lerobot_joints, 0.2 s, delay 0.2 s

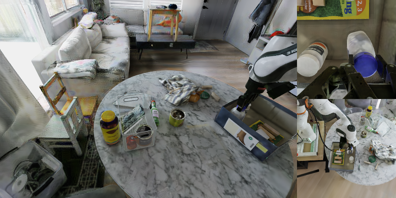R joints -3 10 -24 -130 7 141 -23, 478 -243 132, -1 0 -100, 16 99 0, 40. Camera 369 472 601, 59 -50 -63, -62 -78 5
{"j1.pos": -3.1, "j2.pos": 10.1, "j3.pos": -23.7, "j4.pos": -129.8, "j5.pos": 7.2, "j6.pos": 140.5, "j7.pos": -23.3, "grip.pos": 46}

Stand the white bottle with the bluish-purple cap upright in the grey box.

{"j1.pos": -3.1, "j2.pos": 9.8, "j3.pos": -23.6, "j4.pos": -130.2, "j5.pos": 7.2, "j6.pos": 140.6, "j7.pos": -23.3, "grip.pos": 70}
